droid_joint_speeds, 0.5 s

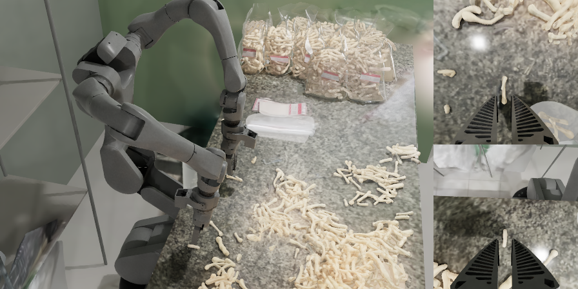R joints 40 -47 -156 -96 -22 55 33, 382 -315 50, -17 -1 -99, -6 100 0, 26. L joints -45 -2 155 -102 167 25 24, 418 63 47, 0 0 -100, -8 -100 0, 28. Camera 775 -1494 1481, -20 75 -63, 97 26 0

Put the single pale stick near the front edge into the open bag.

[0.00, 0.00, 0.00, 0.00, 0.00, 0.00, 0.00, 0.77, 0.15, -0.03, 0.02, 0.08, 0.03, -0.08, -0.02, 0.76]
